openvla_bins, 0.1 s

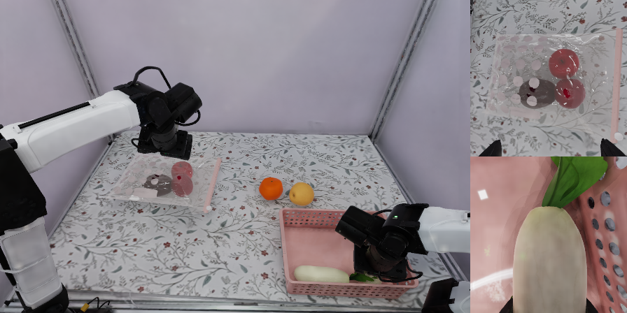R 344 279 647, 23 56 80, 94 8 -33, 49. L -186 -15 705, -17 30 94, 98 16 13, 80. Camera 668, -1 -76 -64

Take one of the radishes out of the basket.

127 120 122 132 125 131 122 128 128 128 128 128 128 229
